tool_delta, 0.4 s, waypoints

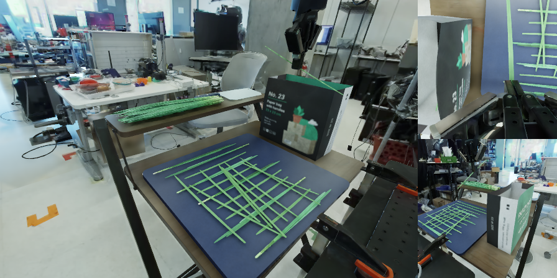R 227 64 551, 8 99 8, -72 11 -69, 5. Camera 361, 2 46 89, 100 -4 0

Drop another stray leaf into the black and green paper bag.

R479382443503471513495
